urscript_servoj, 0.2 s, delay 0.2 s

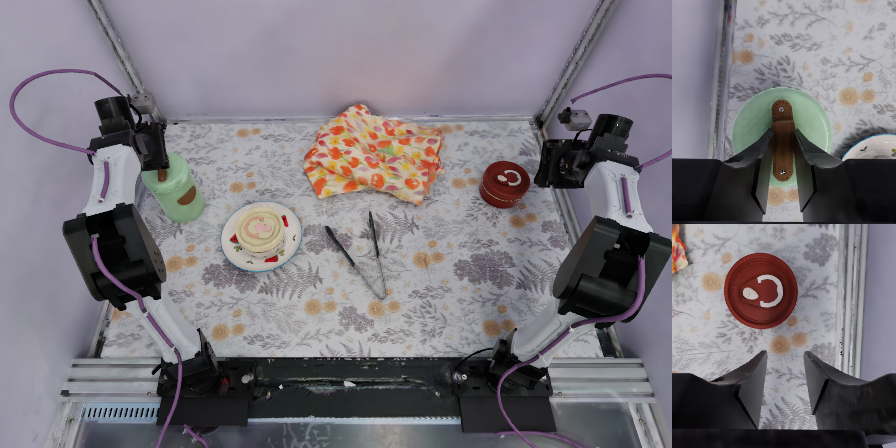R joints -24 97 78 -31 -17 -18, 410 -448 166, 68 1 -73, 0 -100 -1, 39. L joints 19 104 89 -31 10 8, 459 444 180, 69 8 -72, 11 -99 0, 20. Camera -176 19 937, 52 2 -86, 0 -100 -2
servoj([-0.4253, 1.6941, 1.3606, -0.5405, -0.2937, -0.3138]) # right
rq_move(140) # right
servoj([0.3333, 1.8208, 1.5460, -0.5374, 0.1666, 0.1457]) # left
rq_move(196) # left

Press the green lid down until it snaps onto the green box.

rq_move(138) # right
servoj([0.3336, 1.7553, 1.4630, -0.5404, 0.1745, 0.1641]) # left
rq_move(255) # left
